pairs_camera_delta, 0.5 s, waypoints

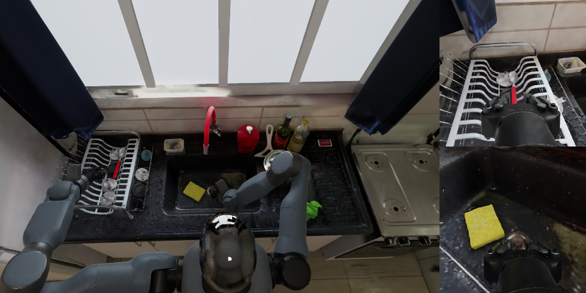R -43 246 1410, -35 0 94, 82 -48 31, 26. L -557 103 1191, 6 -24 97, 100 8 -4, 32. Camera 1232, 0 -54 -84

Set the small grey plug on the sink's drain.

R: position x=-1 y=+3 z=+4 rotation rx=+0.1 ry=+0.2 rz=+0.0 grip=+17 | L: position x=+0 y=+0 z=+0 grip=+1
